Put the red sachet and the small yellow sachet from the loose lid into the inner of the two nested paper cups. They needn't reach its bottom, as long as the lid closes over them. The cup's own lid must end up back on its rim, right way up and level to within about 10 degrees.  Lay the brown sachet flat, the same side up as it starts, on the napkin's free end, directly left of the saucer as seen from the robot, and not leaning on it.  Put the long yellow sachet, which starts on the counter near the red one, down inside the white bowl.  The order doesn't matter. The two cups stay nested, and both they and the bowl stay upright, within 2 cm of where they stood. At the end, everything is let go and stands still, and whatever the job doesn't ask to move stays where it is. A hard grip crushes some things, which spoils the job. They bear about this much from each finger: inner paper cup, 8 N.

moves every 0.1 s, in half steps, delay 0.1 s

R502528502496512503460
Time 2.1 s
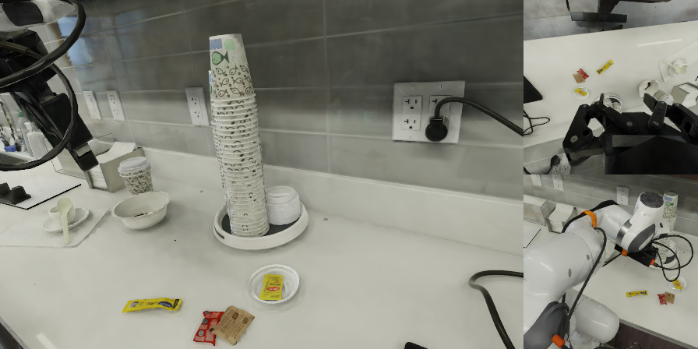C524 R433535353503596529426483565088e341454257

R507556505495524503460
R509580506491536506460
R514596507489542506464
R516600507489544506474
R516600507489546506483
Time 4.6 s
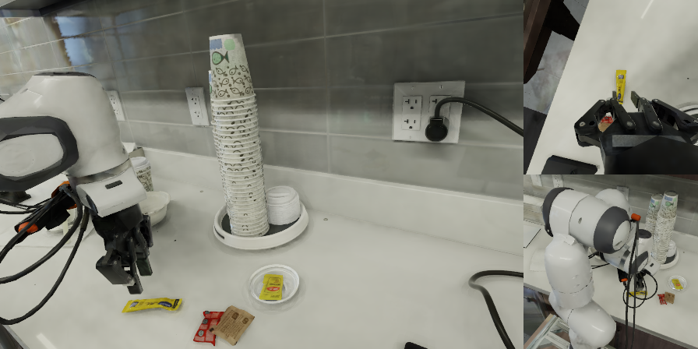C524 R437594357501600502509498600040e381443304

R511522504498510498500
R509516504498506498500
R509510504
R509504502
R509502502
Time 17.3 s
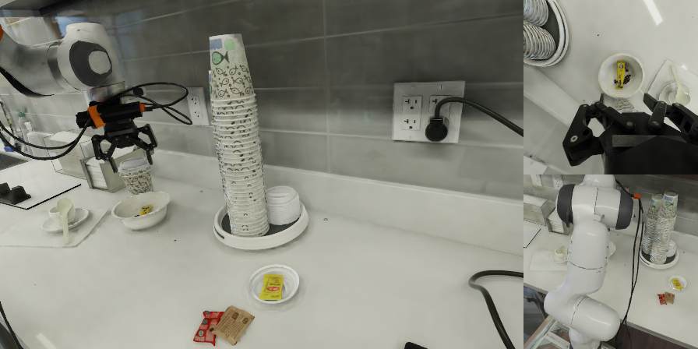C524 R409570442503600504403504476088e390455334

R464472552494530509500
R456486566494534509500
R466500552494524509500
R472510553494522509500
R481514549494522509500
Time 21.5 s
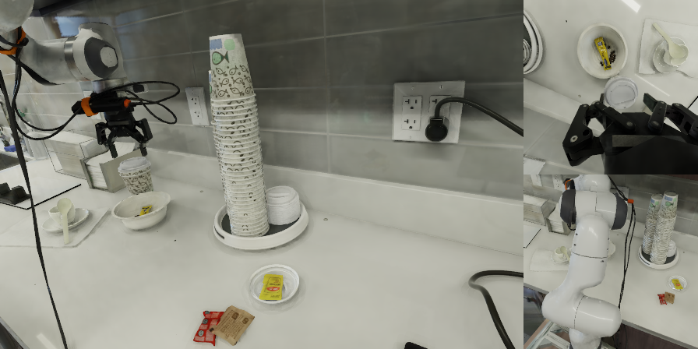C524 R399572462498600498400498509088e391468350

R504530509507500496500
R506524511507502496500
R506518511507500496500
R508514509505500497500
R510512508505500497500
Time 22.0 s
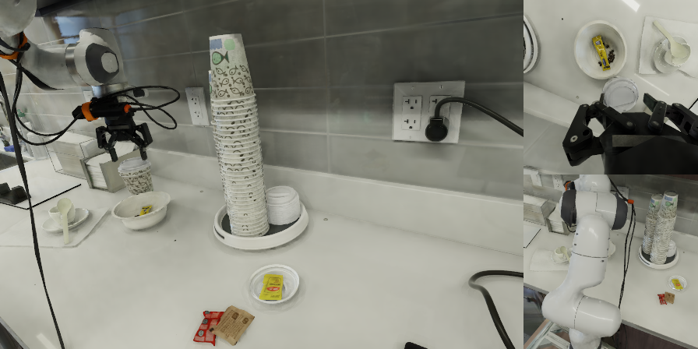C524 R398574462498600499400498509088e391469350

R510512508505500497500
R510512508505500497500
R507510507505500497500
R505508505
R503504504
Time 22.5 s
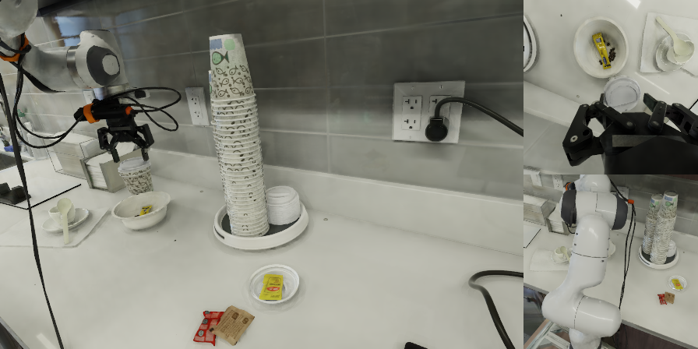C524 R399575463498600501400498509088e391469350

hold
hold
hold
hold
R502498500500500498460
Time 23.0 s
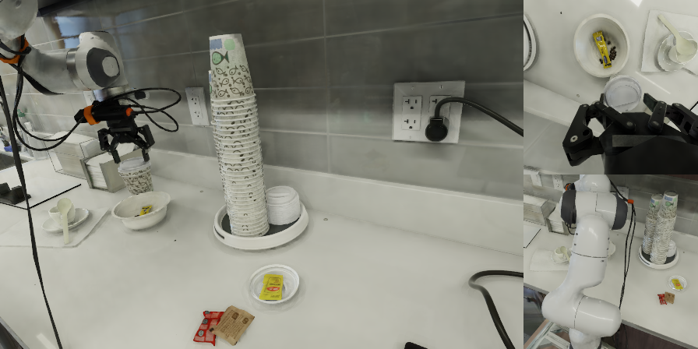C524 R399576463499600502400499509088e391469350

R502498500500500498460
R502498500500500500460
R500498500500500500460
R500498500500500500460
R500498500500500500460
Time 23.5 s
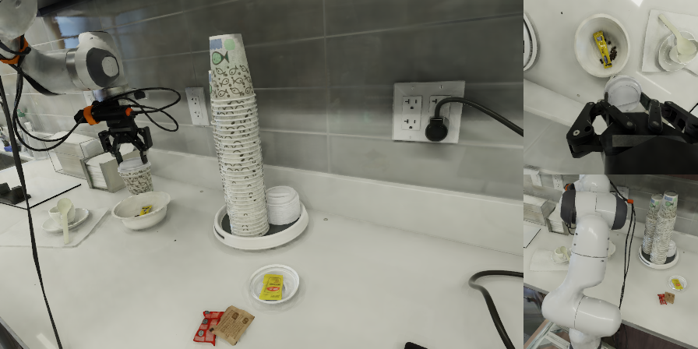C524 R399576463499600502400499509072e391469350

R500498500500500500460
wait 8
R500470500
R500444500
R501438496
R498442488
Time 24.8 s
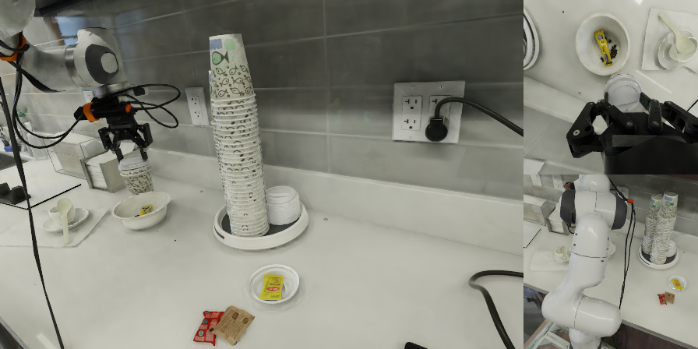C524 R400571465501600504400500509064e390468349

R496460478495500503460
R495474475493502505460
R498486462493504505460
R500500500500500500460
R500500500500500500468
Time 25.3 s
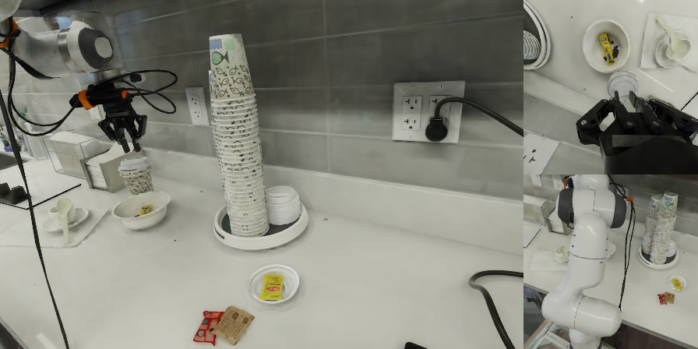C524 R401565464503600504400502510022e389465347

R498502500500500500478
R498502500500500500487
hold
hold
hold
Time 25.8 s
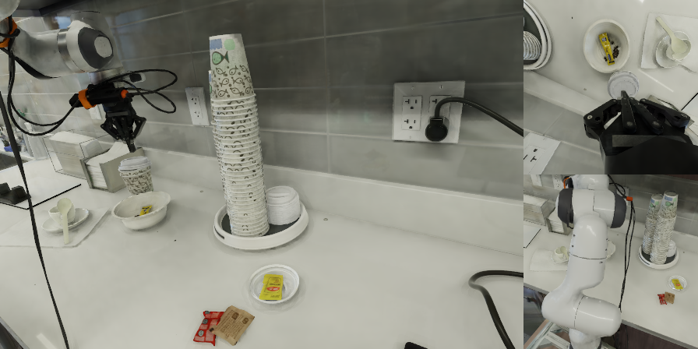C524 R401565464503600504400502509000e389465347

R498502500500500500540
R498502500500500500540
R498502500500500500540
R500502500500500500540
R500502502500500500540
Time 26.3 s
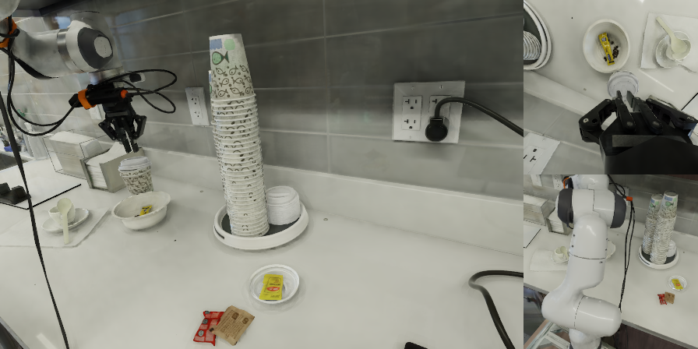C524 R401565464503600504400502509025e389465347

R500502502500500500540
R500502502500500500540
R500502502500500502540
R500502502500500502532
R500502500500500502523
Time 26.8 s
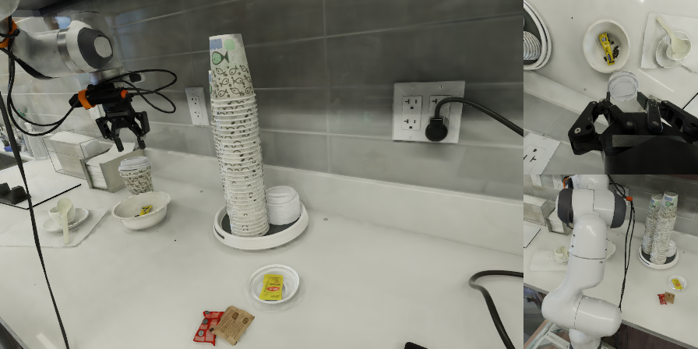C524 R401565464503600504400502510074e389465347

R498502500500500502514
R498502500500500502505
hold
hold
hold
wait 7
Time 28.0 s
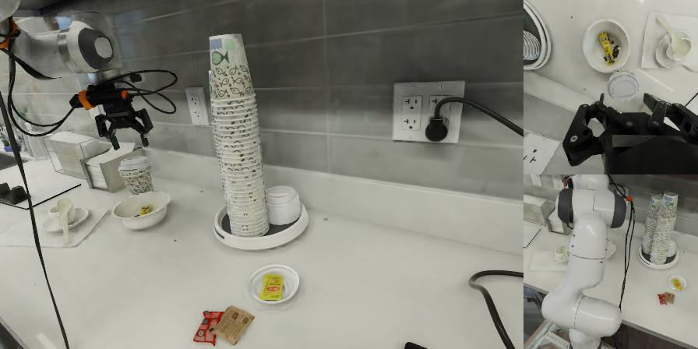C524 R401565464502600504401502510088e389466347

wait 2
R494514499496498503500
R490526500495498505500
R487534498493498507500
R490526500495498505500
R495522503
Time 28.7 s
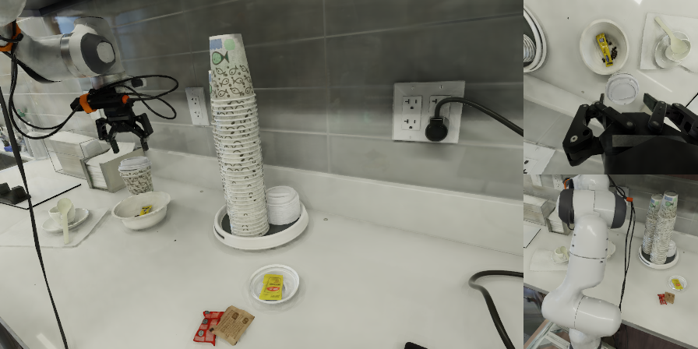C524 R400569464500600502401500510088e390466348

R497516507
R498514509
R498516509
R500518508
R499518506
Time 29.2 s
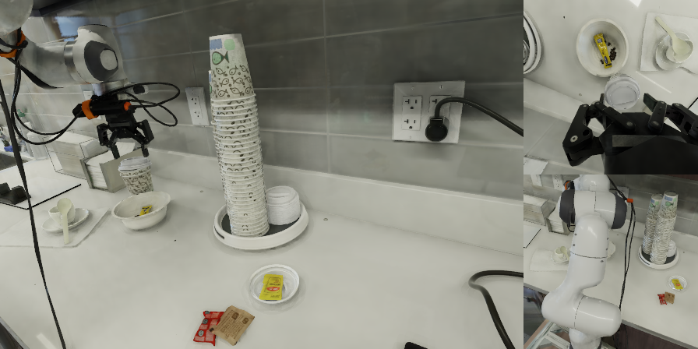C524 R399573463499600501401499510088e390468349

R501514506
R501508506
R503504505
R503500504
R503500504
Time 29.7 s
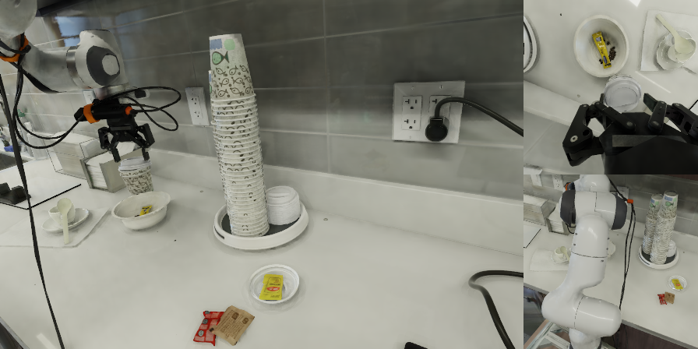C524 R399575464498600501401498510088e391469350

R503500504
R503500504
R503500504
R503500504
R503500504
R503500504
R503500504
R503500504
hold
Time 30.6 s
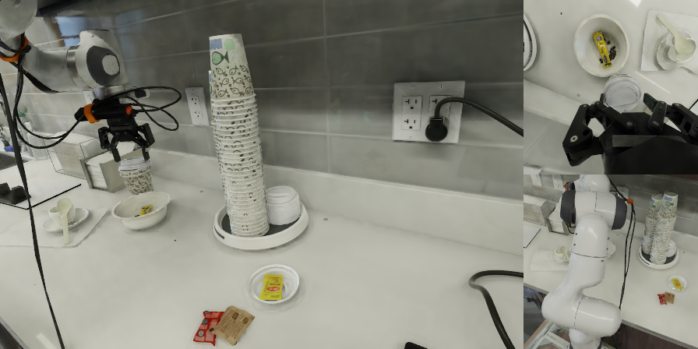C524 R399575464498600502400498510088e391469350

hold
hold
hold
R504500497498500500460
R502498498498500500460
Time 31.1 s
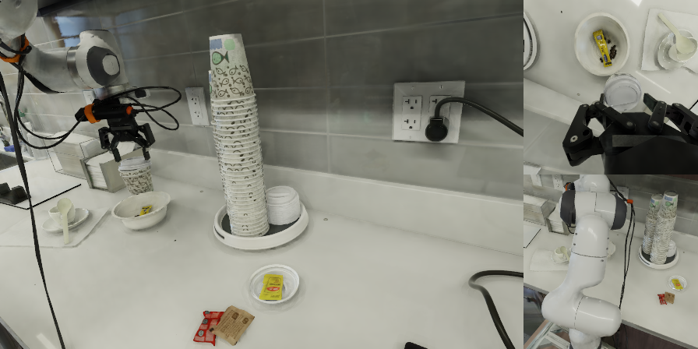C524 R399575464499600502400499509086e390469351

R500498498498500500460
R499498496498500500460
R499500496498500500460
R499500496498500500460
R499500496498500500460
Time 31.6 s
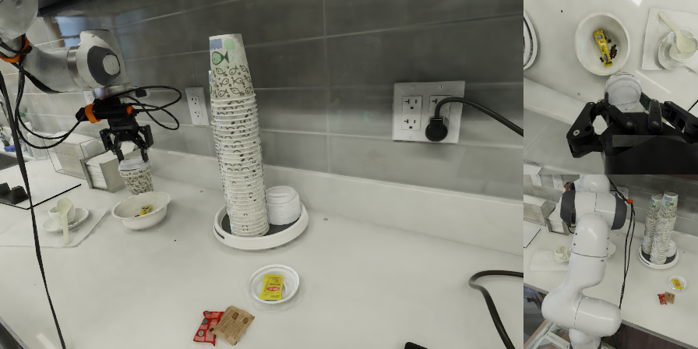C524 R400575465499600502400499509072e391470351

R499500496
hold
hold
hold
hold
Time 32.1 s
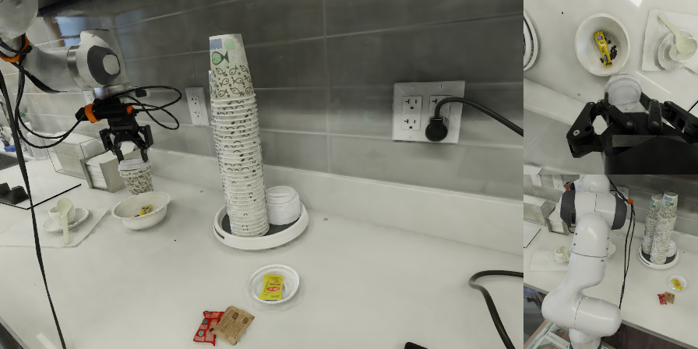C524 R400575464499600501400499509072e390469351

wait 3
R500472498
R500446498
R500438498
R499438494
R497450486
R496460480
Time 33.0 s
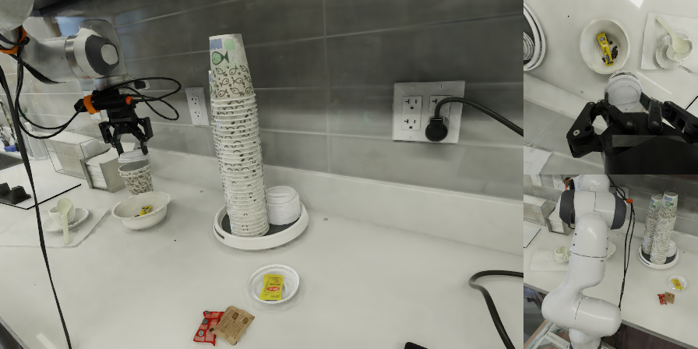C524 R401569465500600501400500509072e390469350

R500470467501504504490
R503476454501508504490
R513486430501510504490
R520492408501512504490
R524498397503516504490
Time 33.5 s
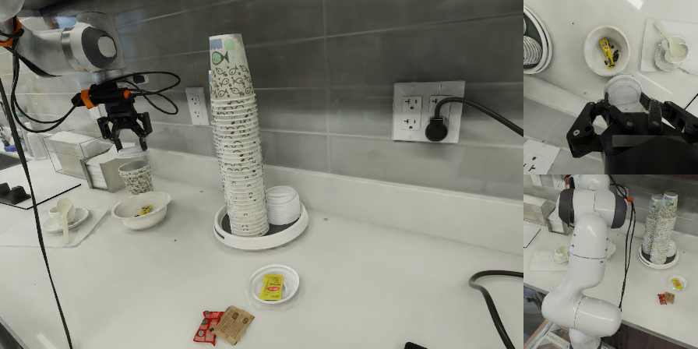C524 R403566460500600499401500511072e390465346

R525502393505518503490
R525506393507518503490
R523512393508518500490
R522516396508518500490
R520520396508516500490
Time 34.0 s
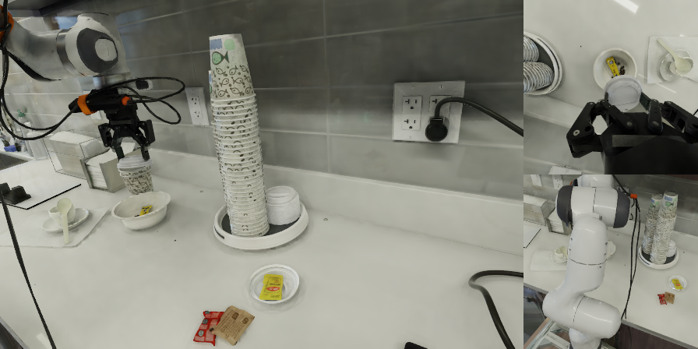C524 R409568445499600498402500519072e389458338

R520522398508516500490
R521524402508516500490
R520526404508516500490
R520528406508514500490
R520528406508514500490
